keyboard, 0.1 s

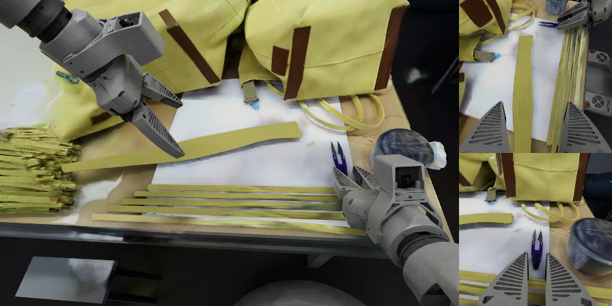R 191 487 244, 0 63 77, 100 0 -1, 34. L -153 359 305, 34 94 5, 14 0 -99, 119. Camera 512, -11 83 54, 99 13 0

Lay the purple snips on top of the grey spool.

R> a1 f1 x34
